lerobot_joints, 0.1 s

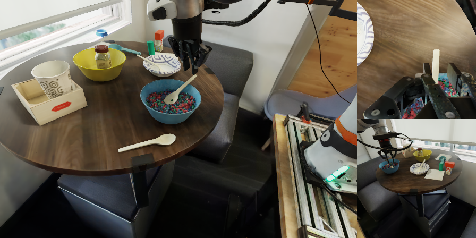R joints 12 1 -7 -127 -17 117 -54, 488 -12 115, -14 -27 -95, -92 38 2, 30. Camera 371 508 379, 19 -72 -67, -94 -34 10
{"j1.pos": 12.3, "j2.pos": 0.6, "j3.pos": -6.9, "j4.pos": -126.6, "j5.pos": -17.3, "j6.pos": 116.9, "j7.pos": -53.6, "grip.pos": 34}

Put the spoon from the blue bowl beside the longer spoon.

{"j1.pos": 11.3, "j2.pos": -0.3, "j3.pos": -7.8, "j4.pos": -131.2, "j5.pos": -19.2, "j6.pos": 122.1, "j7.pos": -53.9, "grip.pos": 34}
